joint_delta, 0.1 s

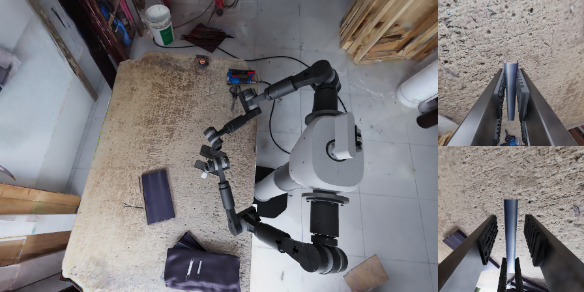R joints -43 99 45 -72 22 103 147, 524 -11 137, 18 5 -98, -97 17 -17, 32. L joints -124 -101 147 -87 -19 103 -143, 536 60 142, 15 -12 -98, 97 -17 17, 12. Camera 419 311 1436, 5 -30 -95, -99 -16 0

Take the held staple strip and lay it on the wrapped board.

R501497502492502507500510 L498501498495498506500488
